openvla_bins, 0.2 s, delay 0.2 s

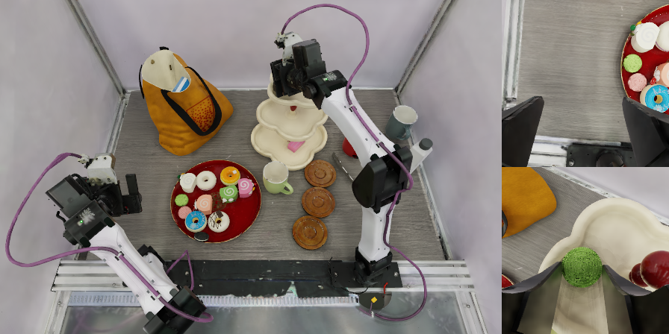R 95 -252 926, -35 -40 85, 90 -38 19, 42. L -349 81 825, -5 -34 94, 100 -8 2, 86. Camera 961, -2 -50 -87

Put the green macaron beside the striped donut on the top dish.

128 128 128 128 128 128 158 128 128 128 128 128 128 255
